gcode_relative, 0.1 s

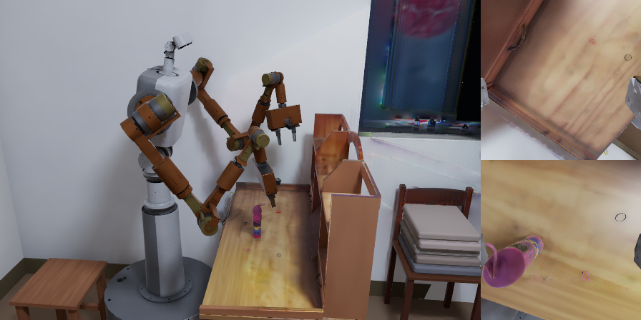R 394 -188 200, 21 14 -97, 30 -95 -7, 72. L 455 169 323, 17 -16 -97, -82 -57 -5, 70. Camera 429 -1715 914, -9 93 -34, 100 10 0

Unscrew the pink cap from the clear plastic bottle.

T1 G91 G1 X-13.9 Y10.4 Z-0.3 A-1.8 B2.5 C0.2 S70.3
T2 G91 G1 X-11.1 Y-24.2 Z-8.4 A1.5 B1.2 C-7.0 S69.9
